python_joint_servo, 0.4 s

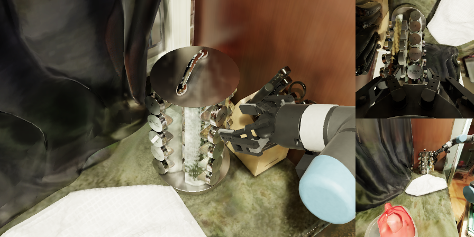R joints -231 -84 93 -93 -32 82, 590 -186 307, 62 58 -53, -68 73 0, 66. Camera 160 -3 890, 61 -10 -78, -17 -98 -1
arm.servo_j([-4.033, -1.468, 1.631, -1.620, -0.567, 1.431])
arm.gripper.move(0.066)

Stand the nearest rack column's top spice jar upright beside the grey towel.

arm.servo_j([-3.981, -1.453, 1.653, -1.746, -0.563, 1.545])
arm.gripper.move(0.067)
